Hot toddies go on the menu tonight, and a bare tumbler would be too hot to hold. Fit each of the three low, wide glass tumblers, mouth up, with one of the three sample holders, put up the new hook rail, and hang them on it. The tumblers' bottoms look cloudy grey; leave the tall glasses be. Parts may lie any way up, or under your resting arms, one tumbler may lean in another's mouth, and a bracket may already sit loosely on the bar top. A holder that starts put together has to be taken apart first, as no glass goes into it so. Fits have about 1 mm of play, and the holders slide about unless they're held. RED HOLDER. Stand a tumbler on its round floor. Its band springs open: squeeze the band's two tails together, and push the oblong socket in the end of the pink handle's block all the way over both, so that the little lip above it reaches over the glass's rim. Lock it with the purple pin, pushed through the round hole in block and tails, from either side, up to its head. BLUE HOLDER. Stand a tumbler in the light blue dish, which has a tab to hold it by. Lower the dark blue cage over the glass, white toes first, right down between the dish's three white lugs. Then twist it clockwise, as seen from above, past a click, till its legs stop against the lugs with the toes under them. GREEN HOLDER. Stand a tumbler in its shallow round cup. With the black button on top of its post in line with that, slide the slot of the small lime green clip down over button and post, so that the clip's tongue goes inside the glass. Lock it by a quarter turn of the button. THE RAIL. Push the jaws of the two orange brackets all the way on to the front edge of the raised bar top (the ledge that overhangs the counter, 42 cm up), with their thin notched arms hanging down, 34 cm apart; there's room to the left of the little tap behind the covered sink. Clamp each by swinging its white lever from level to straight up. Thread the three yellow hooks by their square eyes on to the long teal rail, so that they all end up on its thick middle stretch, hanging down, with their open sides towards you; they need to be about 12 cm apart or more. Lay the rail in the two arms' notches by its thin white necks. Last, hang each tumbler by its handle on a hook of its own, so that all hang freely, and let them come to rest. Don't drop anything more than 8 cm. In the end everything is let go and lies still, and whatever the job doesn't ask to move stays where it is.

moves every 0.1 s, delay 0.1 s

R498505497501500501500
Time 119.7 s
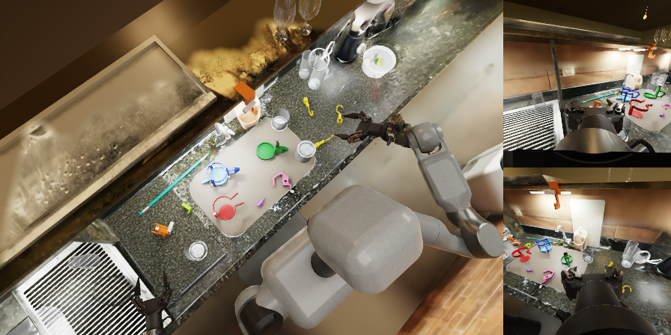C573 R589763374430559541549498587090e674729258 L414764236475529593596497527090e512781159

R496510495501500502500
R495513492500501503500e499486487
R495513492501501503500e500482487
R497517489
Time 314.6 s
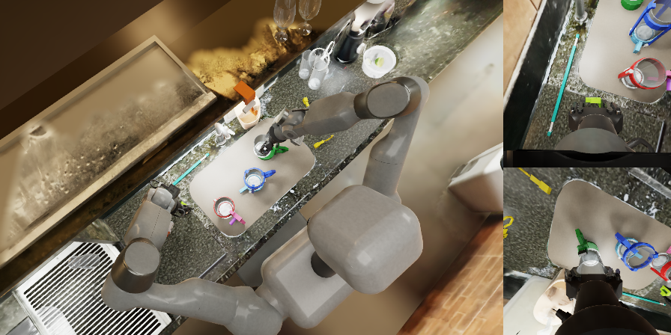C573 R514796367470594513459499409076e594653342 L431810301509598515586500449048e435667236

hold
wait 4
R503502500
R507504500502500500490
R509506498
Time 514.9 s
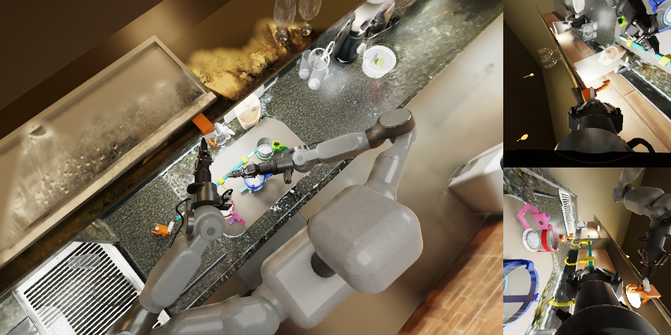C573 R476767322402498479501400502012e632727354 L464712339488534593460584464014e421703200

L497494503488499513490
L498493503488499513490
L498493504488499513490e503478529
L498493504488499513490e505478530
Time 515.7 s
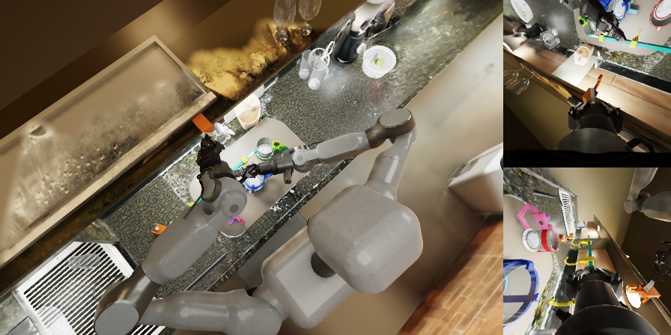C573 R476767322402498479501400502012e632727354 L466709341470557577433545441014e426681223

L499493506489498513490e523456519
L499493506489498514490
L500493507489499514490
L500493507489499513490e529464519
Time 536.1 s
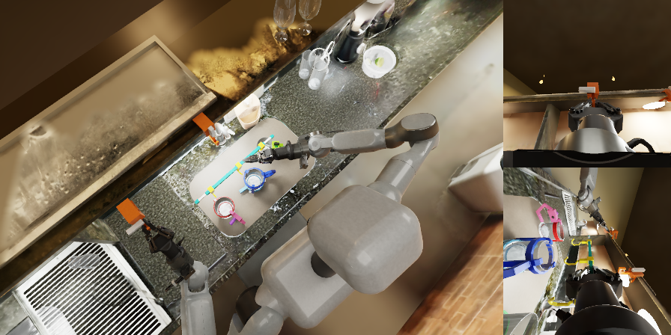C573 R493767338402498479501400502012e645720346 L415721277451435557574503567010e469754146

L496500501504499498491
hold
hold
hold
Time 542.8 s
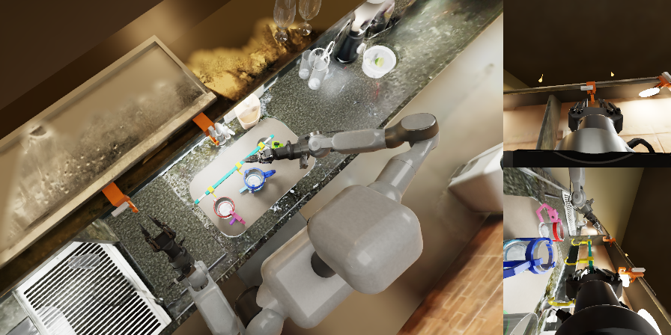C573 R493767338402498479501400502012e645720346 L415734276452439563572514568036e503777155

L517494480486497511500
L514494482485497511500e520477478
L510491485485497511500e516478481
L506489486486497511500
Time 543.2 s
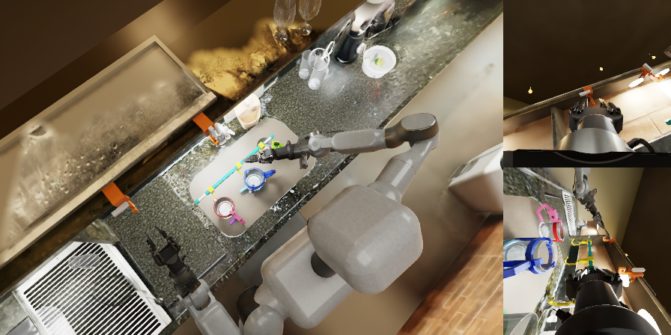C573 R493767338402498479501400502012e645720346 L421732268458446573564539566036e509767145

L502487489486497512500
L499486491485497512500
L497484492485497511500
L497484493485497511500
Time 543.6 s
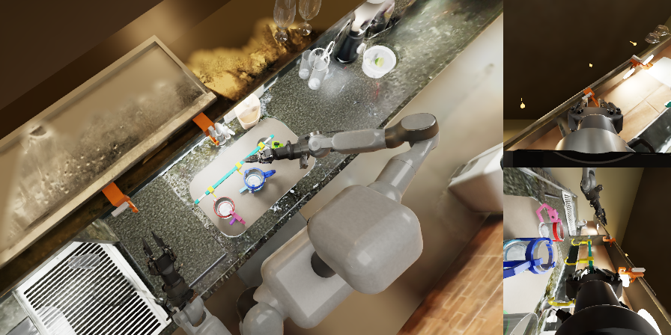C573 R493767338402498479501400502012e645720346 L420727264462456582553562558036e511759139

L497484494486497512500
L497484494486497512500
L496485494485497511500
L496485494485498511500
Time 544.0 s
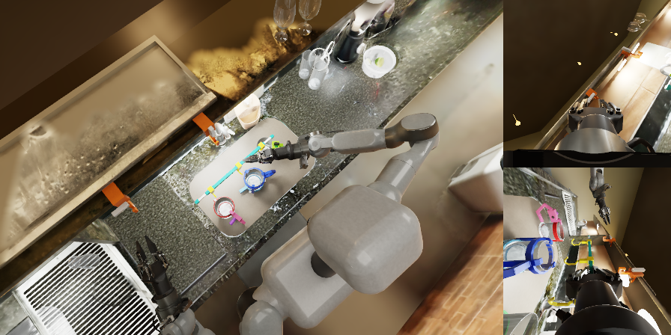C573 R493767338402498479501400502012e645720346 L418722261464468588539580545036e510751135

L494486497485498512500
L492488501485497512500
L490490507486497512500
L489491511486497511500
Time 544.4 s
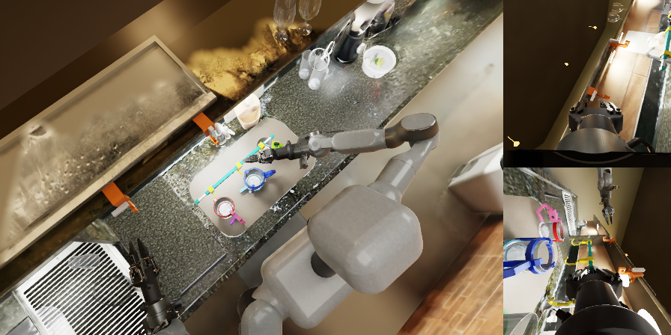C573 R493767338402498479501400502012e645720346 L414718261465482592523593527036e504745132

L487494513487498510500e469481495
L488496514489498509500e470481496
L488499512491498507500
L491500510493499506500
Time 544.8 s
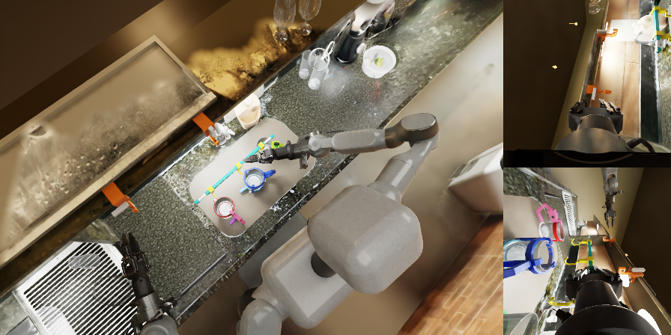C573 R493767338402498479501400502012e645720346 L409716267463492593510599512036e494740131

L492500508494499504500
L494500507495499503500
L495499506496499503500
L496500504497499502500
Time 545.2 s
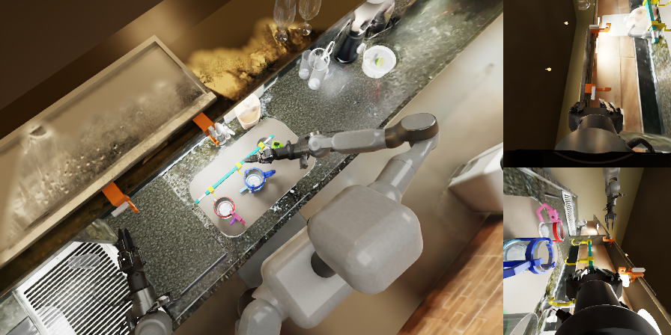C573 R493767338402498479501400502012e645720346 L406716269462497593505600505036e488738131

L497500504497499502500
L497501504497500502500
L497500505497500502500
L496500504498499502500
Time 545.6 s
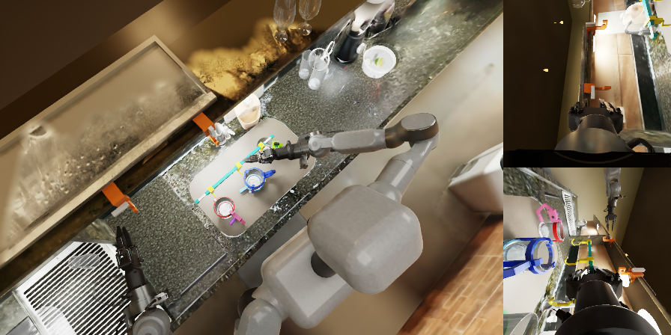C573 R493767338402498479501400502012e645720346 L405716271462500592502600501036e485737132

L499500502
hold
hold
hold
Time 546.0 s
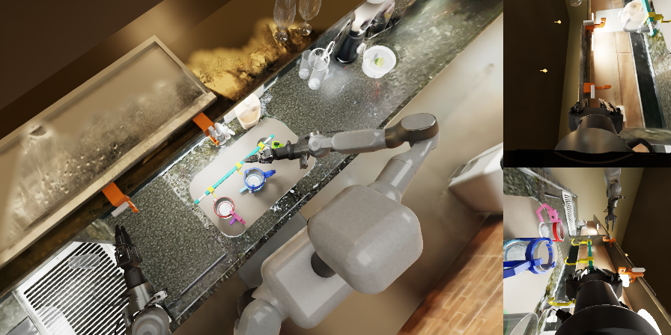C573 R493767338402498479501400502012e645720346 L404716271461500592501600501036e483736132

L500500505500502500500
L499500509500503500500
L495500514
L494500515
L495500513
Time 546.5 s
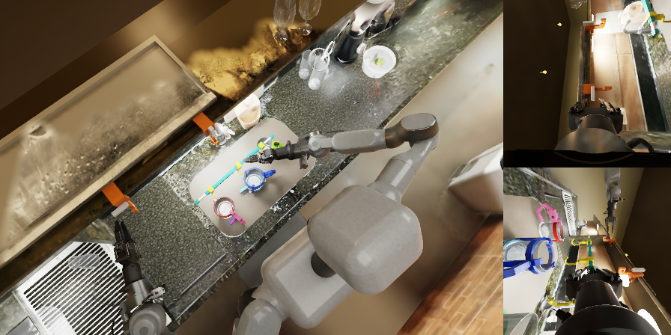C573 R493767338402498479501400502012e645720346 L403716276463500593501600500036e478735133

L495500510
L496500508
L497500507
L497499506
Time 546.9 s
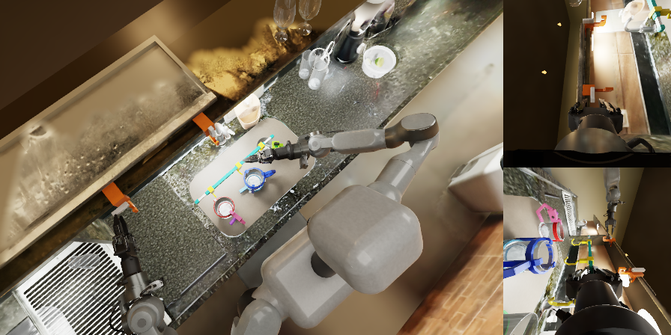C573 R493767338402498479501400502012e645720346 L402717280463500593501600500036e474733135

L497499505e493493501
L497499504e493492501
L498500505
L498500504
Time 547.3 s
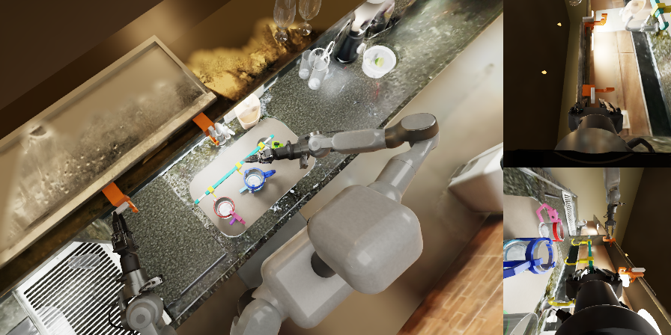C573 R493767338402498479501400502012e645720346 L401716282463500593501600500036e471731135

L499500503
hold
hold
hold
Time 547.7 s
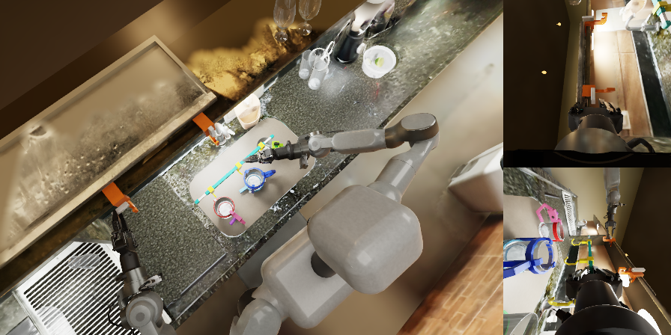C573 R493767338402498479501400502012e645720346 L401716282463500593501600500036e470731135

hold
L499500500500500500464
L500500500500500500464
L500500500500500500476
L500500500500500500487
